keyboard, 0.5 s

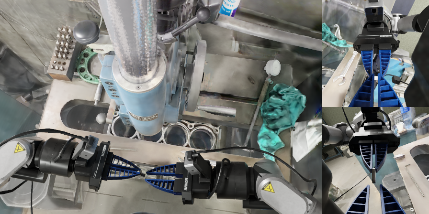R -25 724 47, -98 20 6, 13 38 92, 16. L -65 705 60, 98 9 -18, -13 -37 -92, 5. Camera 878, 0 95 31, 100 0 0

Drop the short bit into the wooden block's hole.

L> a5 r5 w3 x5
